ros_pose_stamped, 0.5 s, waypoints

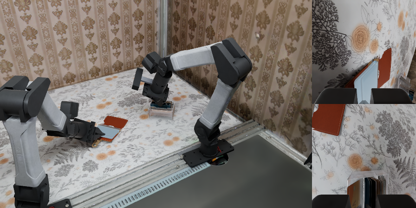R 273 -253 86, 47 7 -88, 75 -56 35, 8. L 270 12 22, 47 -62 -63, 39 -50 78, 0. Camera -630 252 762, 74 -39 -55, -47 -88 0
right_pose: {position: {x: 0.2725, y: -0.2528, z: 0.0860}, orientation: {x: 0.854, y: 0.459, z: 0.230, w: 0.082}}
right_gripper: {position: 0.0078}
left_pose: {position: {x: 0.2704, y: 0.0118, z: 0.0218}, orientation: {x: 0.855, y: 0.290, z: 0.135, w: 0.409}}
left_gripper: {position: 0.0000}

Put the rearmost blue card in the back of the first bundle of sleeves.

right_pose: {position: {x: 0.2730, y: -0.2538, z: 0.0824}, orientation: {x: 0.856, y: 0.460, z: 0.222, w: 0.081}}
right_gripper: {position: 0.0076}
left_pose: {position: {x: 0.2683, y: 0.0139, z: 0.0161}, orientation: {x: 0.860, y: 0.293, z: 0.131, w: 0.397}}
